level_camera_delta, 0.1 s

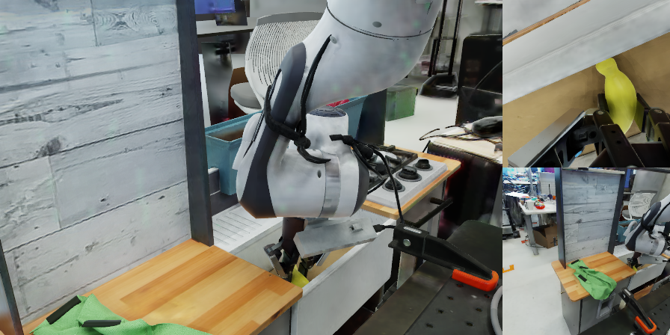R 82 519 725, -7 99 15, -91 0 -41, 26. Camera 445, 0 38 93, 100 0 0

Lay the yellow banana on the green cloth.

R501501502500502499474
